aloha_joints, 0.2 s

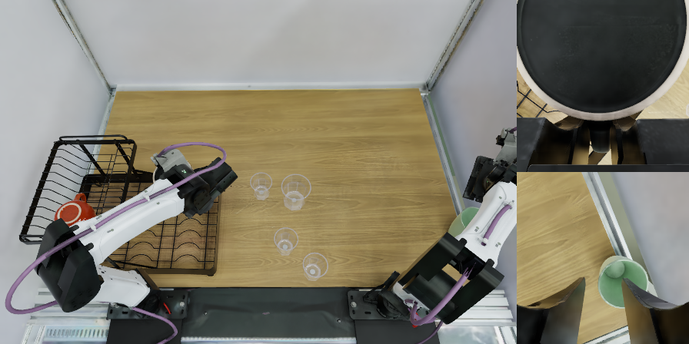R joints -47 74 65 -46 -11 -21, 230 -516 180, 53 -28 -80, -39 -92 6, 40. L joints -44 80 61 -64 -42 -81, 238 200 142, 54 41 -73, 64 -77 3, 16. Camera -169 1 969, 51 2 -86, 1 -100 -2
[-0.770, 1.389, 1.062, -1.113, -0.736, -1.411, 0.18, -0.814, 1.288, 1.128, -0.799, -0.198, -0.369, 0.46]

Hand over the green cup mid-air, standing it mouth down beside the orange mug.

[-0.772, 1.395, 1.060, -1.144, -0.812, -1.417, 0.00, -0.816, 1.322, 1.119, -0.894, -0.175, -0.429, 0.45]
